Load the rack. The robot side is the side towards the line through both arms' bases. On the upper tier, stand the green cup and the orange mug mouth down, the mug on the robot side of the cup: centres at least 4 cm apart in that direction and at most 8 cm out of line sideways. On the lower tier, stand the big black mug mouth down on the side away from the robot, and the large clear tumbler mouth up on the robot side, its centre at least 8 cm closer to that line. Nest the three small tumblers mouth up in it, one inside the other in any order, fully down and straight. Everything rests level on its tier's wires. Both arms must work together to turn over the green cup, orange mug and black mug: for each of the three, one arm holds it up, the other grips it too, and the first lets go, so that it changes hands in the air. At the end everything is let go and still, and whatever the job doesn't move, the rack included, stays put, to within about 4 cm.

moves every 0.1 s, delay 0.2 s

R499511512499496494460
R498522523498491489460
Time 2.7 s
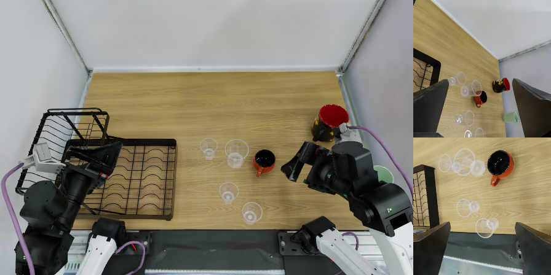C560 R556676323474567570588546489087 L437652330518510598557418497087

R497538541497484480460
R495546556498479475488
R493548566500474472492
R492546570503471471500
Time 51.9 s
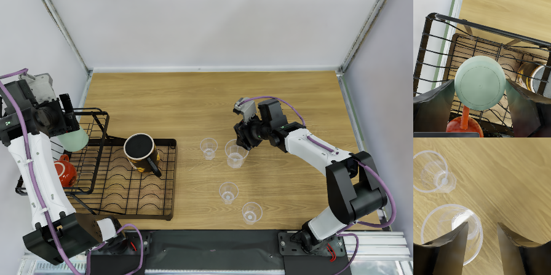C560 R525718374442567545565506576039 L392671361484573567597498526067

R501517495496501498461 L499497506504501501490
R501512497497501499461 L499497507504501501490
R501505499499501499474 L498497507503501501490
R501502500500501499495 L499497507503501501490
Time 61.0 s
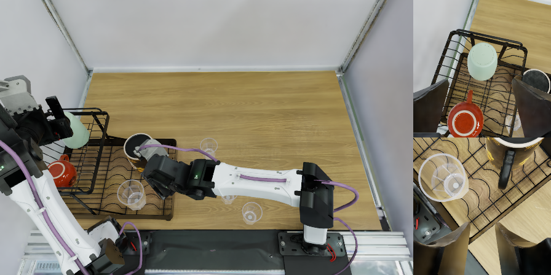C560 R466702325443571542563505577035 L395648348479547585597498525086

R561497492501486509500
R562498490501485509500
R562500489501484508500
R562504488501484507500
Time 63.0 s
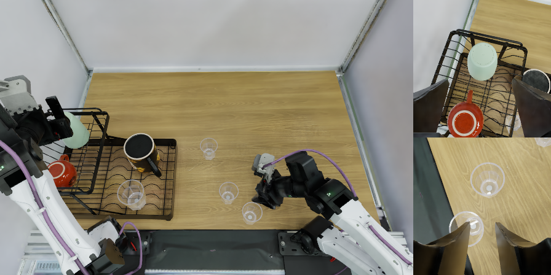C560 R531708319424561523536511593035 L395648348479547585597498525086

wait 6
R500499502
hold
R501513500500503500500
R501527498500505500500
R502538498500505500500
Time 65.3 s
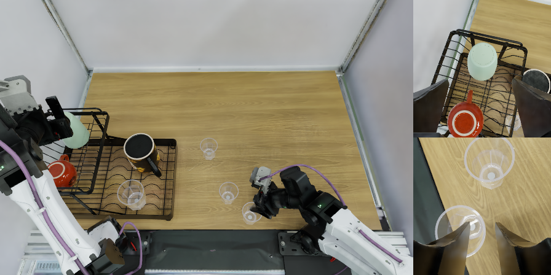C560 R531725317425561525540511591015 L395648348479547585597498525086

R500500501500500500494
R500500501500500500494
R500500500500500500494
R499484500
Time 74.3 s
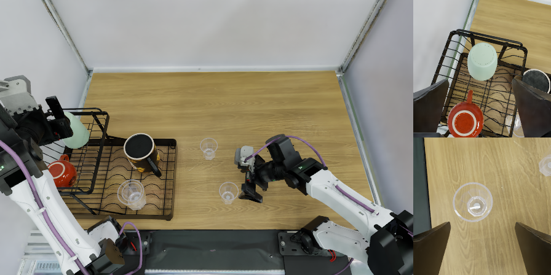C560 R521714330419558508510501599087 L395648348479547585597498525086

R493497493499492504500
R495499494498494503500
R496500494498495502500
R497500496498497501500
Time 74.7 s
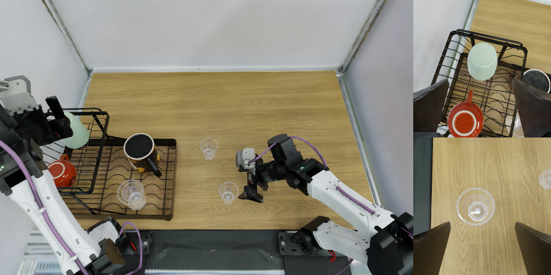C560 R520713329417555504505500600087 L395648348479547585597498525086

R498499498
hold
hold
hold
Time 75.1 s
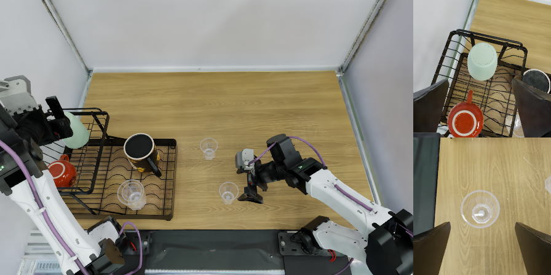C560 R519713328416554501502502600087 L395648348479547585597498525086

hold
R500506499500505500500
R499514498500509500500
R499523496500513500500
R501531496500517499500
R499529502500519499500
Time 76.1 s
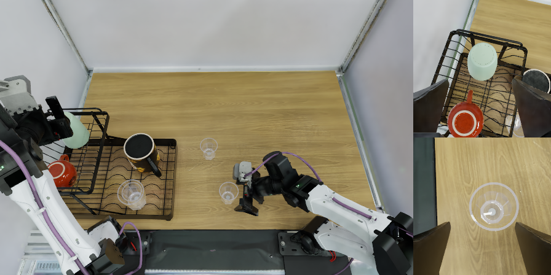C560 R517723323417555510514503599087 L395648348479547585597498525086

R477502518502509501500
R483498516503508501500
R488492516504508503500
R492487516505507504500
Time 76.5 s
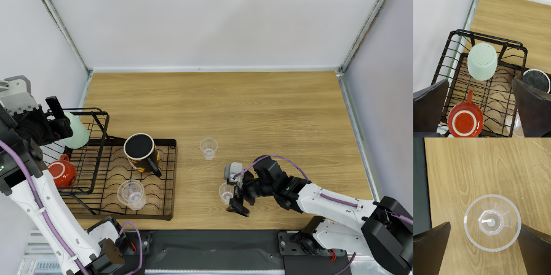C560 R512728324419558511517505598087 L395648348479547585597498525086

R495488514505506503500
R496490512504505503500
R496490512504505502500
R496491510504504502460
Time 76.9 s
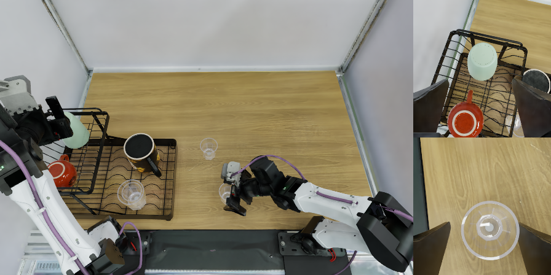C560 R511727325419557514520504598087 L395648348479547585597498525086

R497493507503503502460
R499496504502502501460
R500498501501501501460
R500499499500500501460
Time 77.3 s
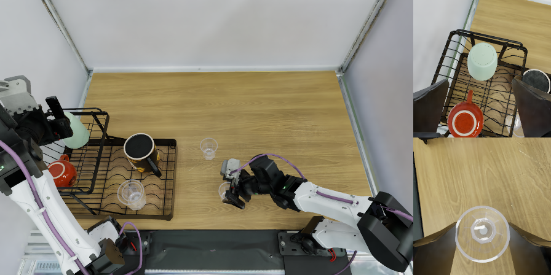C560 R510725328419556519524501597063 L395648348479547585597498525086

R500500499500499501460
R500489498
R500477498
R493457500499498500490
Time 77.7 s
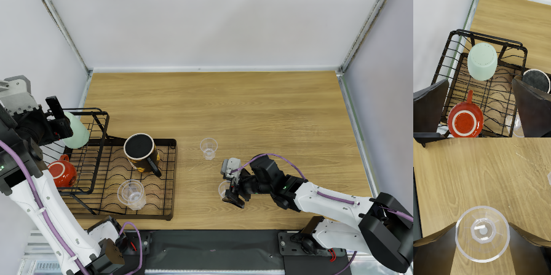C560 R510724329419555520524500597063 L395648348479547585597498525086

R485443502499496499490
R470446503497494497490
R459458502495491495490
R450476501493490492490
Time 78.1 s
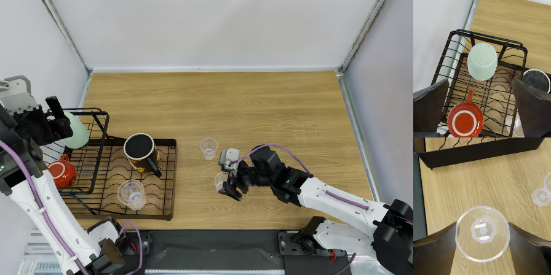C560 R503704332415548521522496597063 L395648348479547585597498525086

R446486501492490491490
R442487499494490492490
R439484498495490494490
R436487495496490494490
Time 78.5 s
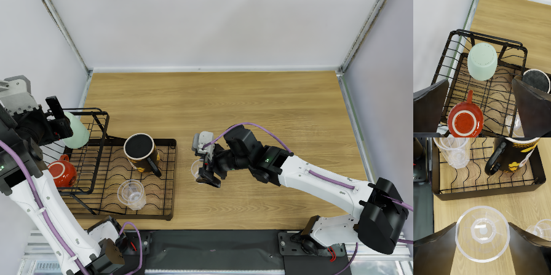C560 R484693334414551511511498599063 L395648348479547585597498525086

R435492492496490494490
R435500487496490494490
R435506484496490493490
R436513478496490493490
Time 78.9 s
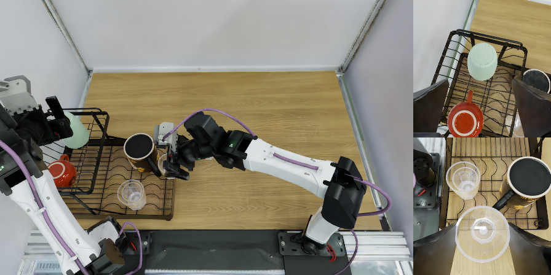C560 R460684334413550501499498600063 L395648348479547585597498525086

R436517475497490493490
R446522473497491493490
R455525473497493493490
R477523483497496493490
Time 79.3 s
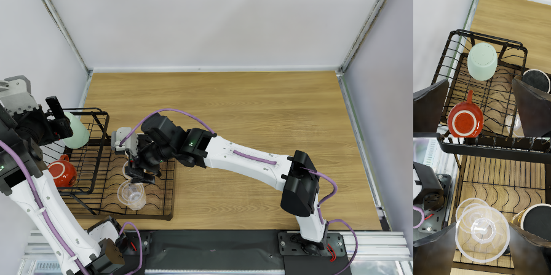C560 R436684327414550490487498599063 L395648348479547585597498525086

R493518493498499493490
R504514501498501494490
R505509504499501495490
R504509505499501496490
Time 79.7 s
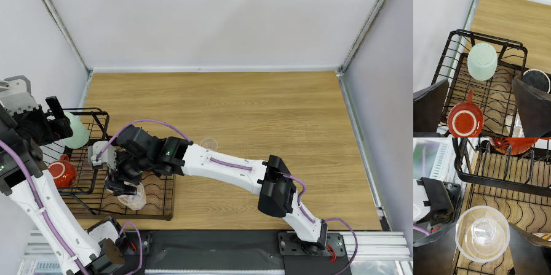C560 R429688321416552486483499599063 L395648348479547585597498525086

R504509505499501496490
R503510504499501496490
R502510502499500497490
R501508502
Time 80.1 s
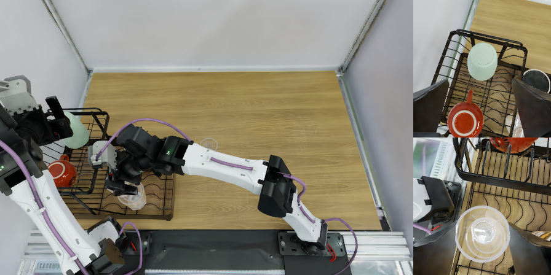C560 R430688321417553486483500599063 L395648348479547585597498525086

R501504502
R501500502
R500499502
hold
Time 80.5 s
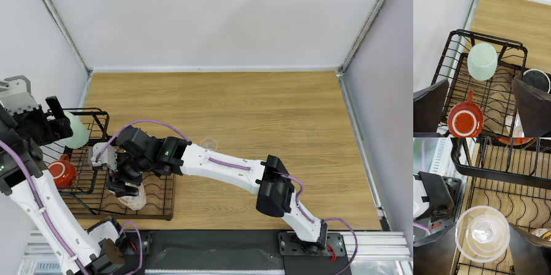C560 R430690321418555485483501599063 L395648348479547585597498525086

hold
hold
hold
R504506504
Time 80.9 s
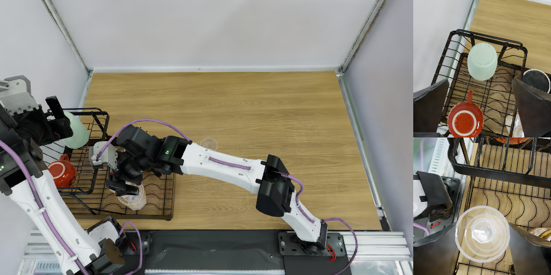C560 R430690322418555486484501599063 L395648348479547585597498525086

R508513509
R508521509
R507521506
R502511501502498504490
R497504496502497506490
R497502495503497507490
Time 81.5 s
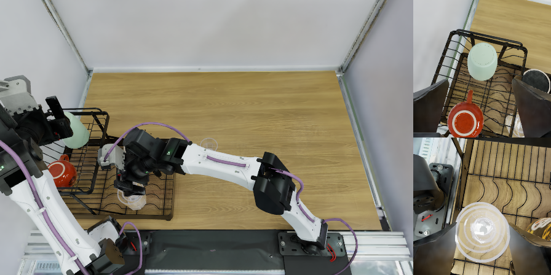C560 R433703325421560486486505599063 L395648348479547585597498525086

R498504495502497506490
R499501495502498505490
R499494496502498505490
R499490495502498505490
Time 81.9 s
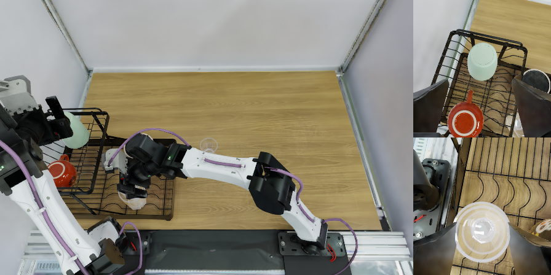C560 R433709325420559486485504599063 L395648348479547585597498525086

R500491496502498504490
R501491496502498504490
R501490496502498503490
R501490496502499503490
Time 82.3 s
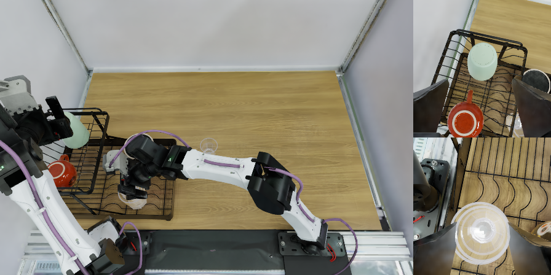C560 R432709325419557486485504599063 L395648348479547585597498525086

R502490495502499503490
R502490496502499503525
R502490497502499502525
R501491499501499502524
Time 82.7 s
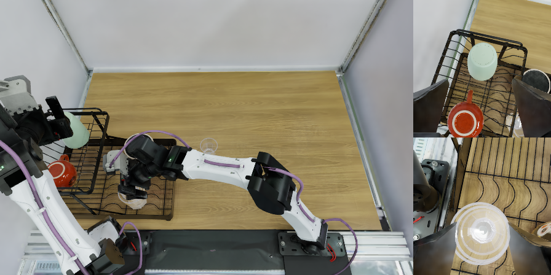C560 R433709325419556486484503599074 L395648348479547585597498525086

R500492499
R500495499
R500498499
hold
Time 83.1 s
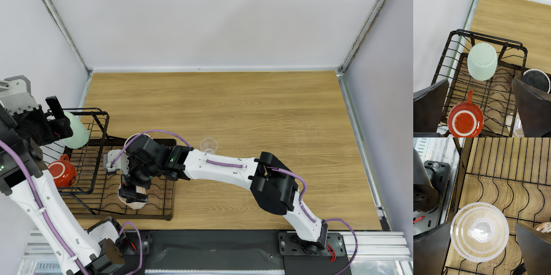C560 R433706325418555486484501599087 L395648348479547585597498525086

R501485499
R502469500
R521453505
R539439511500501500500
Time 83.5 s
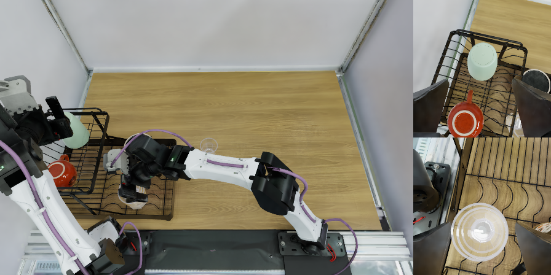C560 R433706325418556486484502599087 L395648348479547585597498525086

R559461523500504500500
R570488538499508499500
R574524546497510496500
R567543549497510495500
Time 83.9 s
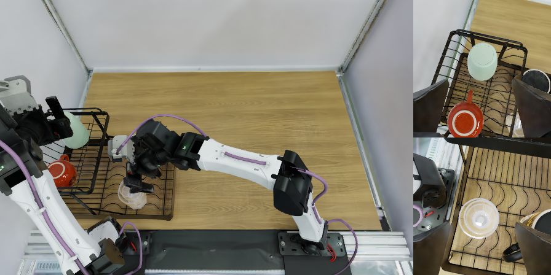C560 R447687330415552490487498599087 L395648348479547585597498525086

R561545548498510497500
R559536546499509499500
R558525546501508502500
R557519548502508504500
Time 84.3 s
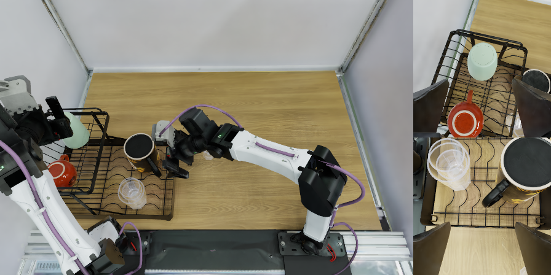C560 R470702345419558500502503600087 L395648348479547585597498525086

R558522547502508503500
R559527546500507502500
R554527540500506501500
R548525535500505502500
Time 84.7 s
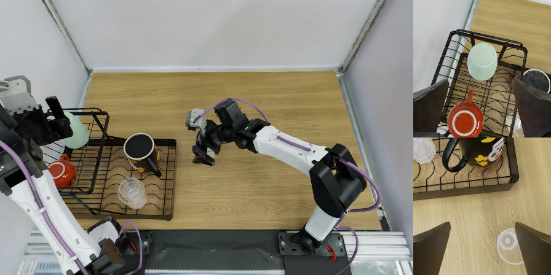C560 R491707361418556512515501599087 L395648348479547585597498525086

R528519520
R511513507
R499509499498496501500
R495510495497496500500
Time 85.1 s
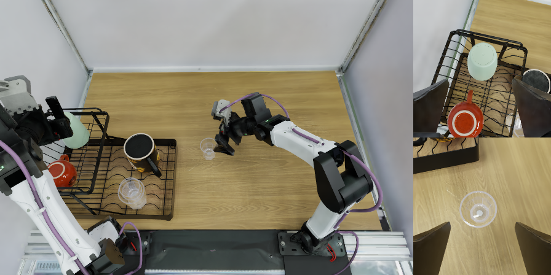C560 R505711372419554520523499597087 L395648348479547585597498525086

R496511495496497499500
R497511495496497499500
R497511496496498499500
R498511496496498499500
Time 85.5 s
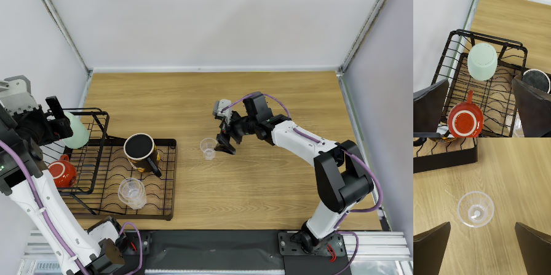C560 R504711371418553519521498598087 L395648348479547585597498525086

R498508497496499499500
R499504498
hold
R500498500
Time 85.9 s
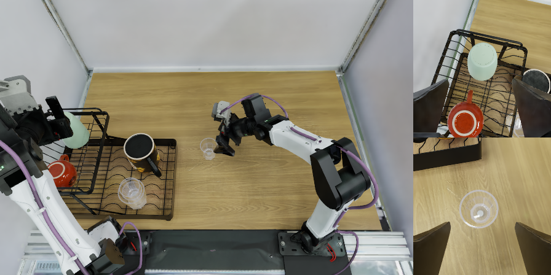C560 R503714370418555516520501598087 L395648348479547585597498525086

R500498501
R500497501
R500497502
R499497502
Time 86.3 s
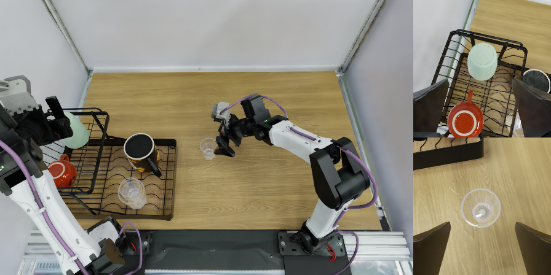C560 R504714370418555515519502598087 L395648348479547585597498525086

R500497502
R500498501
hold
hold
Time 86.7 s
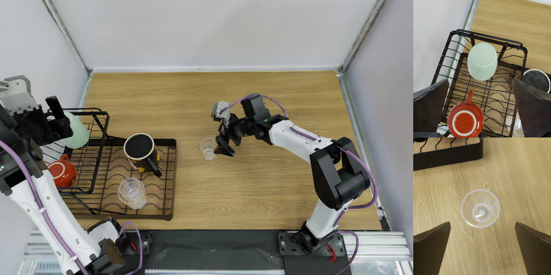C560 R503714370418555515519502598087 L395648348479547585597498525086

R500511500501496500500
R499523500501492500500
R495532500500489500500
R491536500501488500500
R484523502503491501500
R479507505505494503500
